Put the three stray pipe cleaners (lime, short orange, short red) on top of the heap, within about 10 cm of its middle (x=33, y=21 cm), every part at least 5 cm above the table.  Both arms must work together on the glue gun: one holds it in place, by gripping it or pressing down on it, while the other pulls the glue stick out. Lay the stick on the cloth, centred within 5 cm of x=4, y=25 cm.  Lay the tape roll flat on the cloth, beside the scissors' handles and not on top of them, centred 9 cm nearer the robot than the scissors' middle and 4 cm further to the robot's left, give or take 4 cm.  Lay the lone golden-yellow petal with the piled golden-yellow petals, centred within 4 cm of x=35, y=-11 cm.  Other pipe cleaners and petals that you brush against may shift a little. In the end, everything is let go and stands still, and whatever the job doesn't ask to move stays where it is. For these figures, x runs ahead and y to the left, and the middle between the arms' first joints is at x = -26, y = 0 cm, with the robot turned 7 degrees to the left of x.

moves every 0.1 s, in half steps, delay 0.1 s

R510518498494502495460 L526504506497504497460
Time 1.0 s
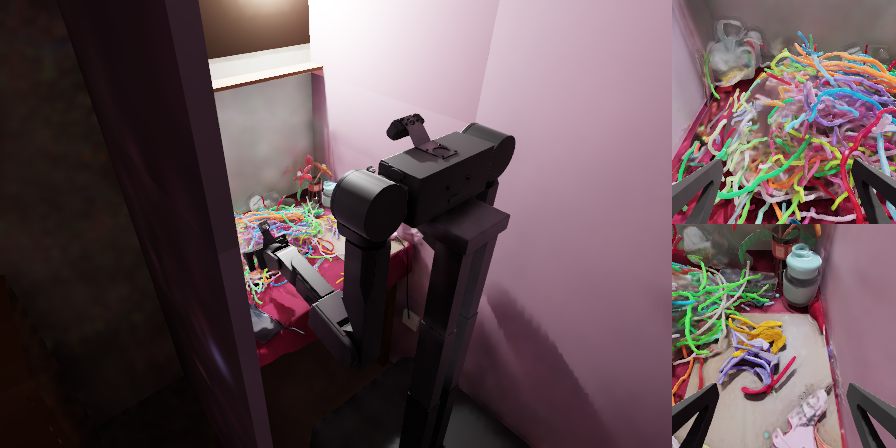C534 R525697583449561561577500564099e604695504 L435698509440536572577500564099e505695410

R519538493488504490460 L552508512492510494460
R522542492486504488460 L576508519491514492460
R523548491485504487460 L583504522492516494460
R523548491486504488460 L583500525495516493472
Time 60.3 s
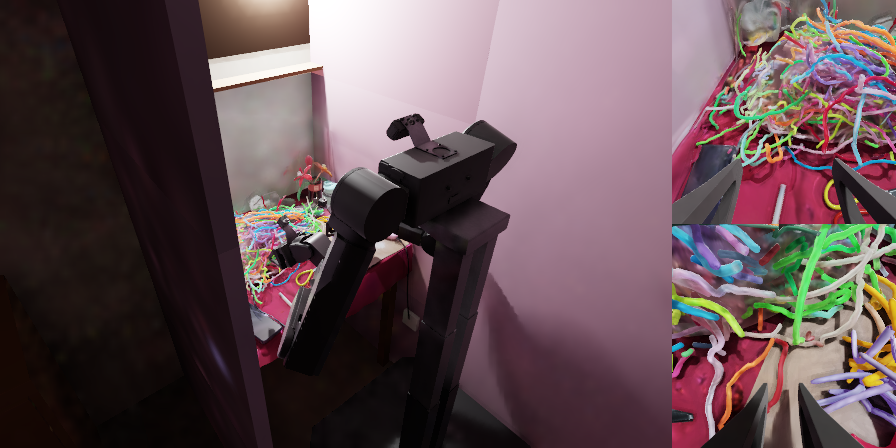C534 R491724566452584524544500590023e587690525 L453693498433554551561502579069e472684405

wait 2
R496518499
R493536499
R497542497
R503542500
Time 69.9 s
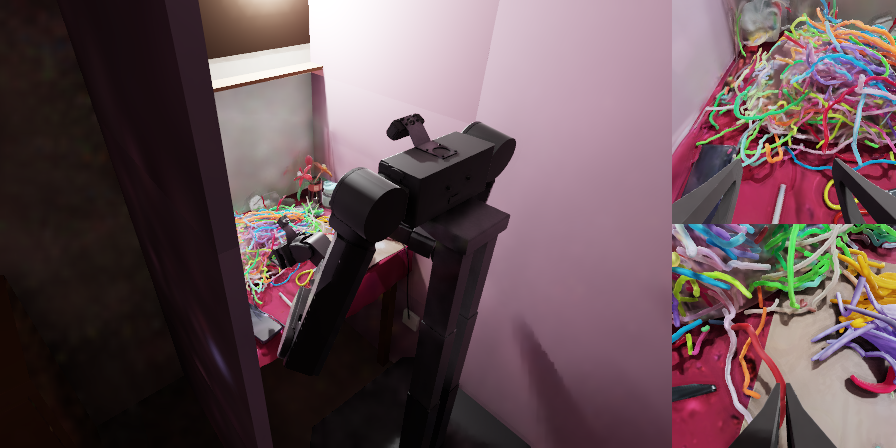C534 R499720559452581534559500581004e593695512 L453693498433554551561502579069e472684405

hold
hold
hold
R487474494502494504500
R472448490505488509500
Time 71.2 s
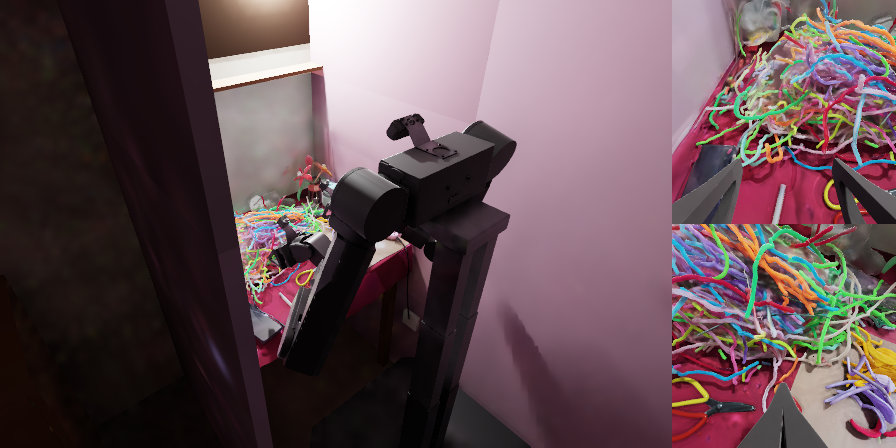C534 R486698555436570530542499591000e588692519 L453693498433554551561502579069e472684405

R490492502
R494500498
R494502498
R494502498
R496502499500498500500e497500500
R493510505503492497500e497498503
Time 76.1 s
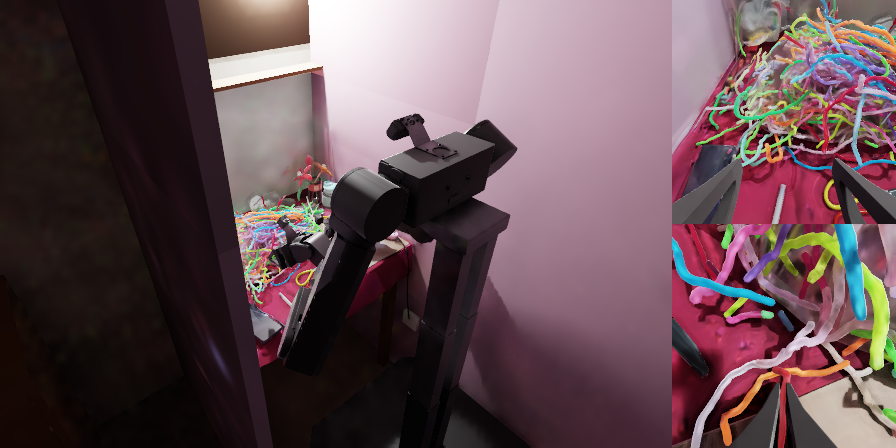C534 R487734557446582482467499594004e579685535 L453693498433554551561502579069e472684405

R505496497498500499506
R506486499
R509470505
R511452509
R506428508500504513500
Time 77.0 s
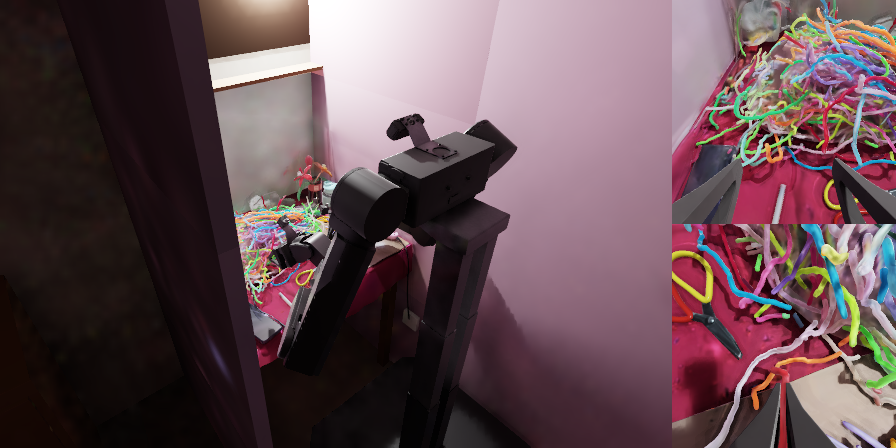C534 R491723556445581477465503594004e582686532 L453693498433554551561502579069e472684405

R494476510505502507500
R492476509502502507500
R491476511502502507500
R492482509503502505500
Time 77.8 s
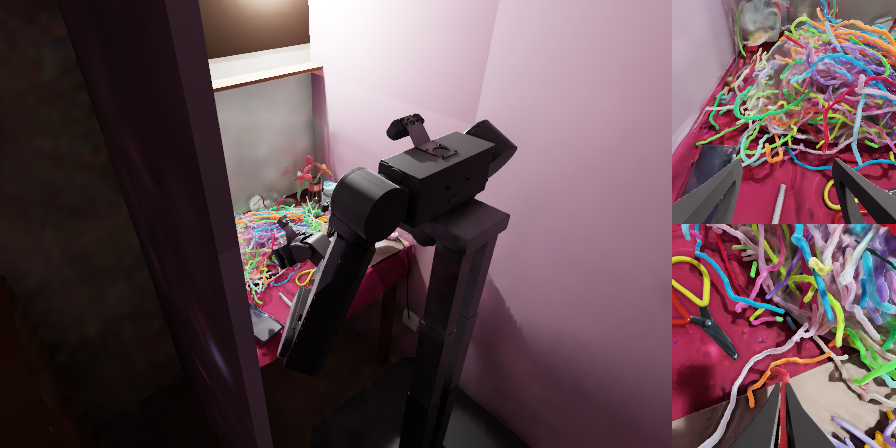C534 R491721557443580480466500594004e583687532 L453693498433554551561502579069e472684405

hold
R491470498499502504500
R483442496496504507500
R465406492496506517500
R450388485495506522500
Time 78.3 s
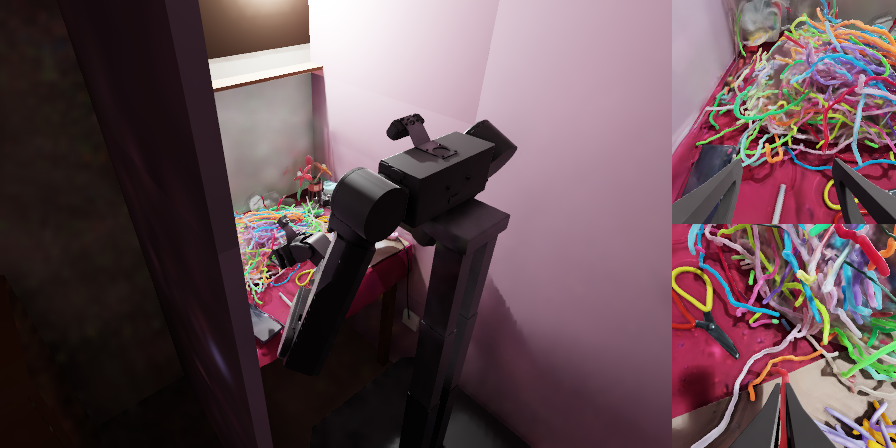C534 R491714558441579480469501595004e582687531 L453693498433554551561502579069e472684405

R426384483498506522500
R412390487500506518500
R408420488499502510500e437472526
R412450487e445466535
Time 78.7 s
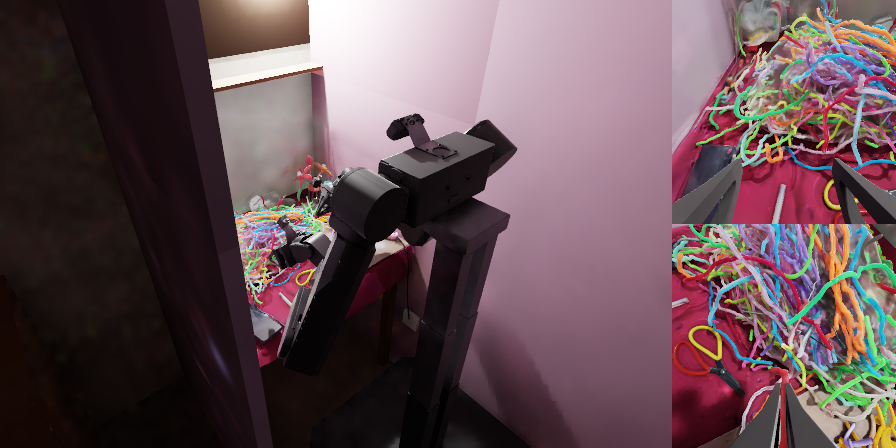C534 R478695558432571483476500597004e573686530 L453693498433554551561502579069e472684405

R422476487504496495500
R451498490499498492500
R438496477495496496500
R426496483498498496500e450462526
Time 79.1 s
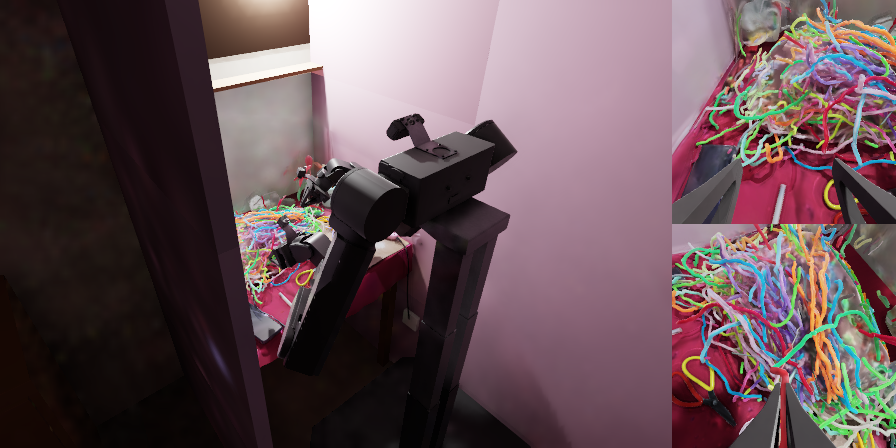C534 R467689558432572485477499597004e564679536 L453693498433554551561502579069e472684405

R413494485499498494500e441450534
R441496487502494494500
R443504487499496492500
R430508484499498492500
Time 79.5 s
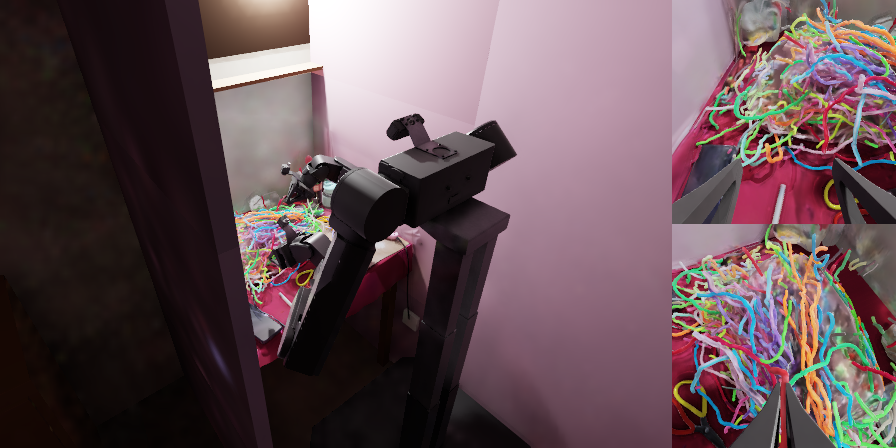C534 R454686559433573486477498597004e555672541 L453693498433554551561502579069e472684405

R414500481498498493500
R437492479498496496500
R446514484499498492500e453446518
R439536488500500487500e446432518
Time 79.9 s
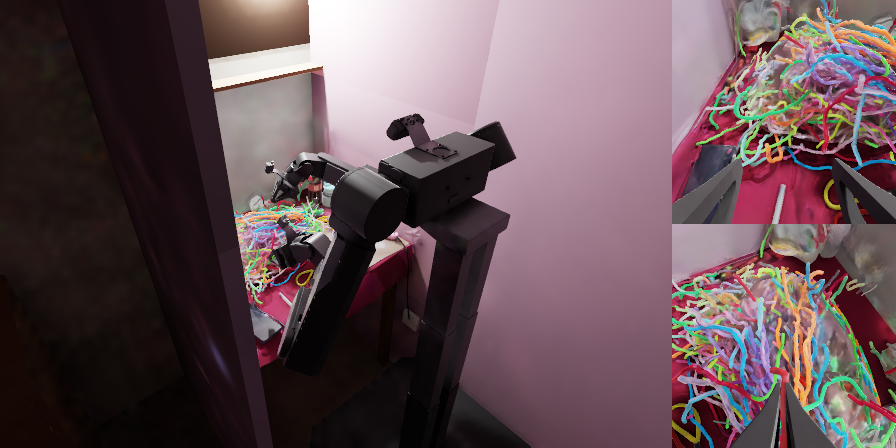C534 R441684558434574486478499598004e545663543 L453693498433554551561502579069e472684405

R459534489502496486500
R469536484499498489500
R474558481501500490500
R485572480499500486500
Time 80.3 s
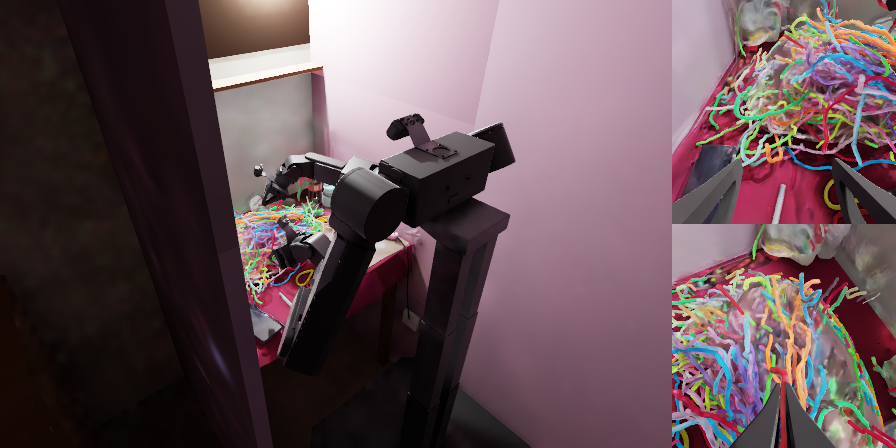C534 R433689559437576487479499598003e538654546 L453693498433554551561502579069e472684405

R491554480499498492500e476472498
R495528488501498496520
R502514494502496494520
R500504497501498496513
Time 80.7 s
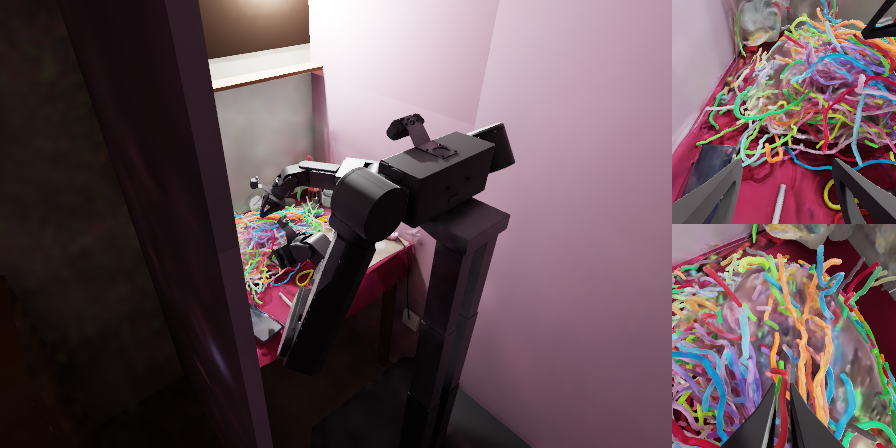C534 R431697556439578487479500598015e535650546 L453693498433554551561502579069e472684405

R498502496
R498504496
R500504497
R500504497
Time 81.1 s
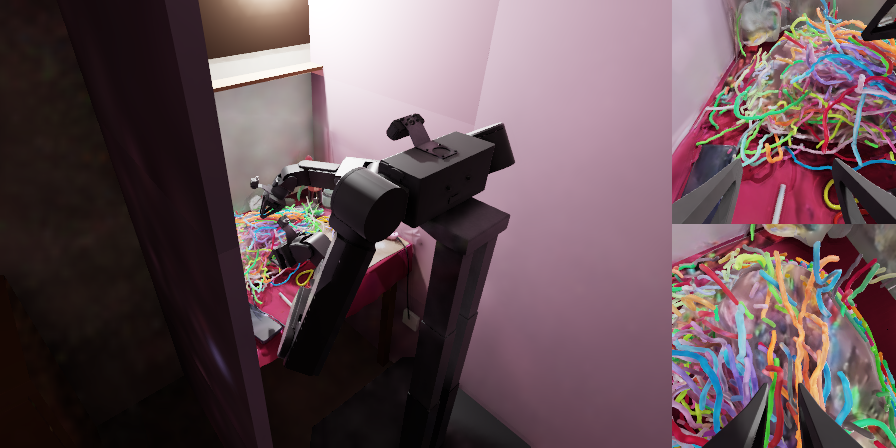C534 R432698557440579487479501598022e535650546 L453693498433554551561502579069e472684405

R507478495499498504500
R517458496498498509500
R528438497496502520500
R547442513499506520500
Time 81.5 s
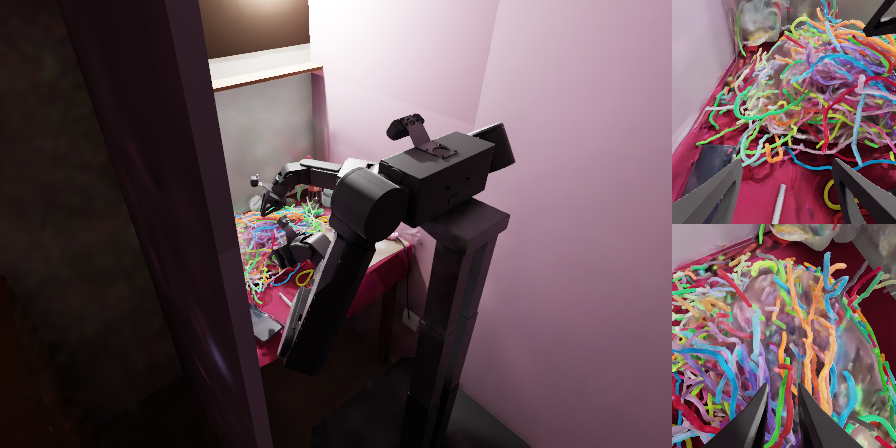C534 R433693555440578485477501597022e538653546 L453693498433554551561502579069e472684405

R549458513499508517500
R537468505498506514500
R528472500498504514500e543528505
R527480505499504510500e539520509
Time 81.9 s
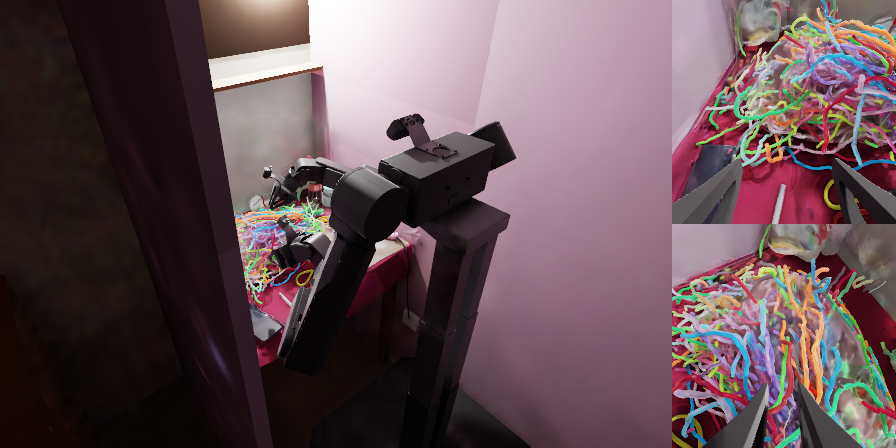C534 R441686556432572486481501598022e548664545 L453693498433554551561502579069e472684405

R531494510503504505500
R523496501
R519496495499502504500
R520492504499502504500
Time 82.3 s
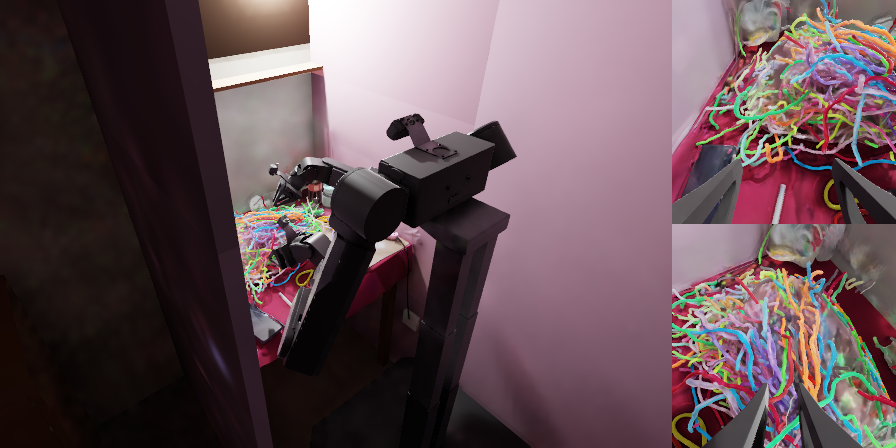C534 R444684556429570488483500599022e553667545 L453693498433554551561502579069e472684405

R525494508499504504500
R521496509499504504500
R515500504e521504509
R510500506e514498512
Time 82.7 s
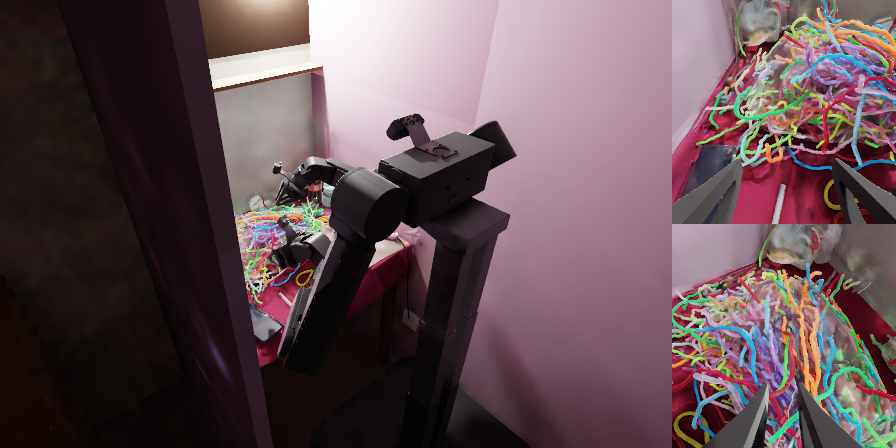C534 R447683556428568489485500599022e555669545 L453693498433554551561502579069e472684405

R510502506
R506498505
R505496504
R505498504
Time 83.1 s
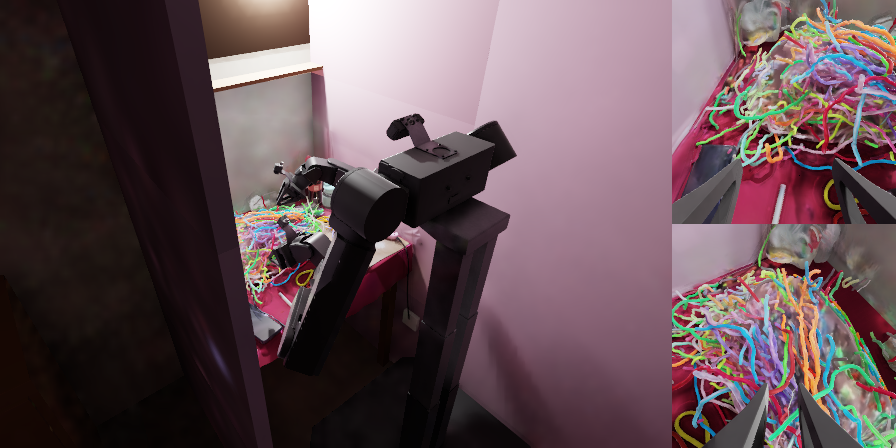C534 R447683556428568489485500599022e556669546 L453693498433554551561502579069e472684405

R505500504
hold
hold
hold
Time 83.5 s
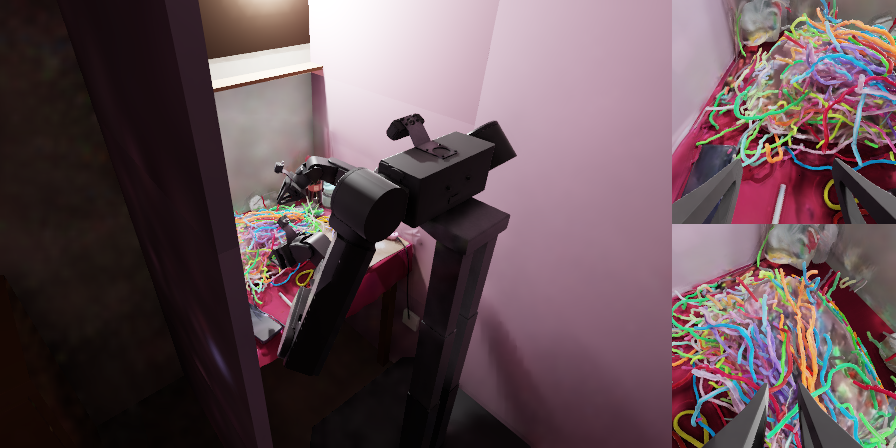C534 R448683557427568489485499599022e557669546 L453693498433554551561502579069e472684405

hold
R508516499498504499500e508510494
R534554500498514493500e530534476
R572606498497526485500e562566453
R610644490494536479500e592586431
R636648483494542476500e609588416
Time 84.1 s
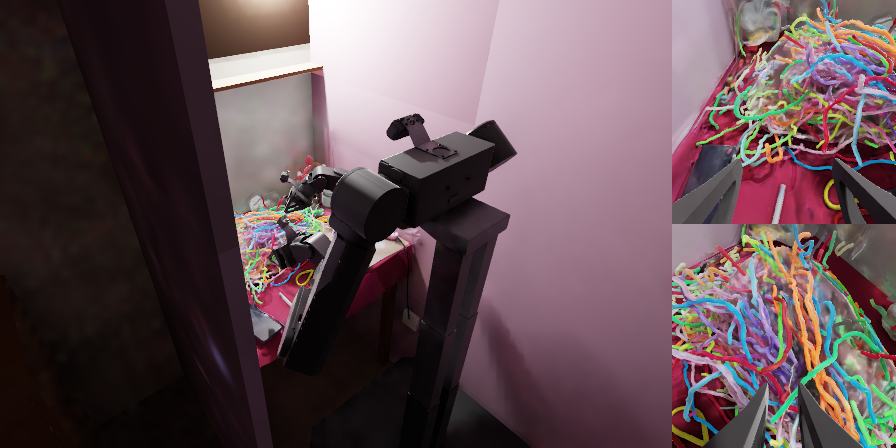C534 R456696557431572498499501600022e565676540 L453693498433554551561502579069e472684405

R644626477497542479500e613574412
R635592472498538483500e604556415
R613562474500530487500e586538428
R570530485502518494500e554520454
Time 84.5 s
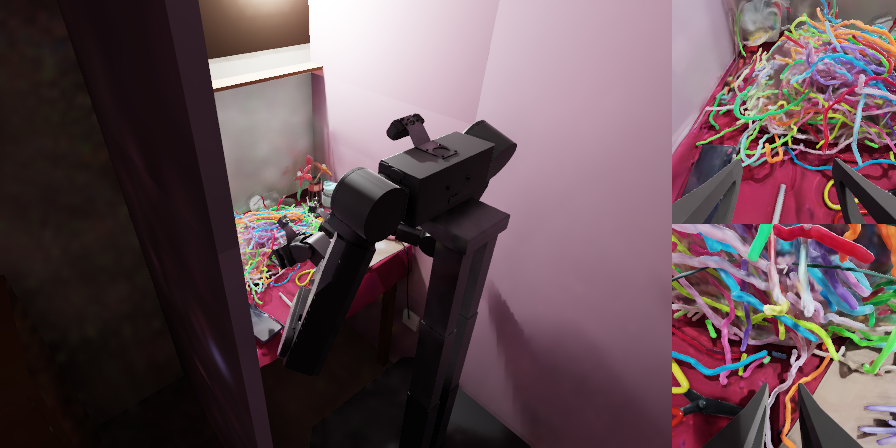C534 R485722552446583514528502596022e585690524 L453693498433554551561502579069e472684405

R528504497501508498500e521508481
R504490508
R499492510
R499496507
